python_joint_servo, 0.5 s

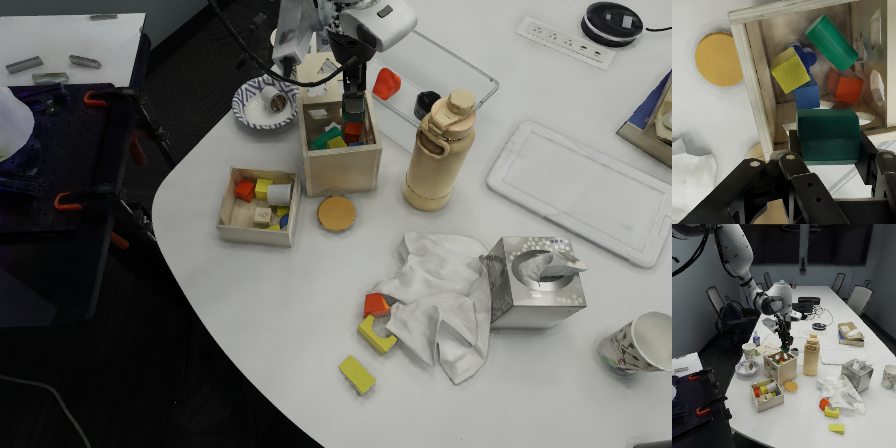R joints 3 30 0 -120 0 155 6, 597 27 199, 7 1 -100, 9 100 1, 40. Camera 538 -476 745, 2 45 -89, 100 -5 0
arm.servo_j([0.048, 0.522, -0.006, -2.101, 0.003, 2.701, 0.113])
arm.gripper.move(0.040)

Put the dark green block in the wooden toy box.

arm.servo_j([0.079, 0.541, 0.001, -2.051, -0.009, 2.646, 0.130])
arm.gripper.move(0.000)
